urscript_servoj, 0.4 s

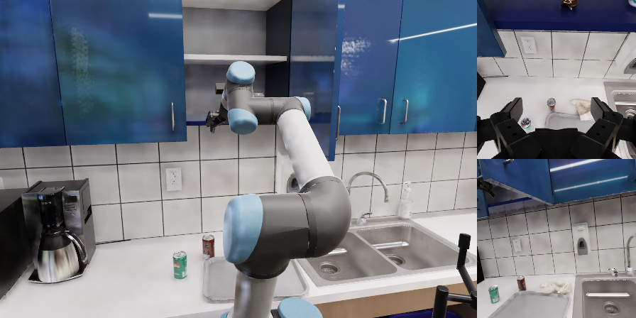R joints -185 -115 88 -113 -84 -5, 435 118 630, 76 2 -65, 4 -100 0, 85. Camera -686 313 784, 95 -20 -22, -21 -98 0
servoj([-3.2362, -2.0102, 1.5364, -1.9653, -1.4728, -0.0876])
rq_move(0)

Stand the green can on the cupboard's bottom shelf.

servoj([-3.1888, -1.9243, 1.6169, -2.1420, -1.5012, -0.0644])
